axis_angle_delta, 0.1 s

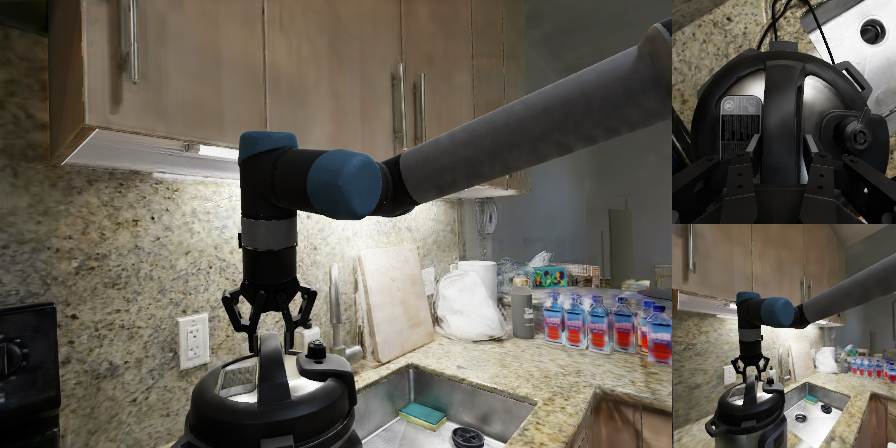R 496 135 284, 20 -14 -97, -56 -83 0, 37. Camera 63 452 451, 68 -73 1, -73 -68 -3

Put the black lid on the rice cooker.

position: -0.1 0.1 0.0; rotation: 0.61 0.79 0.02 0.4; gripper: 6.3
